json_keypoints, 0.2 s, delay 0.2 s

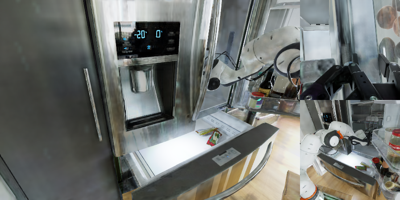R 811 -394 415, 76 -61 -23, -18 14 -97, 37. Camera 268 547 747, 65 -63 -43, -70 -71 -2
{"arm": {"points": [719.2, -320.6, 441.6, 815.7, -397.5, 442.5, 805.5, -389.5, 386.6]}}

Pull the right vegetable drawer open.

{"arm": {"points": [667.3, -304.7, 443.8, 760.5, -379.0, 426.3, 756.9, -376.2, 406.8]}}
